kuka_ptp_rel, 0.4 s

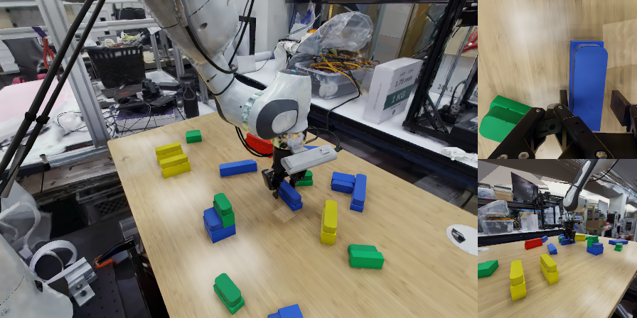R joints -5 35 6 -111 -5 146 -77, 616 13 21, -1 0 -100, -99 16 1, 52. Camera 224 -384 508, 44 71 -56, 83 -55 -5

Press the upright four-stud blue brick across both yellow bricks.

PTP_REL {A1 0.10, A2 -0.05, A3 -0.08, A4 -0.07, A5 0.11, A6 -0.01, A7 -0.05}
GRIP(51.6)
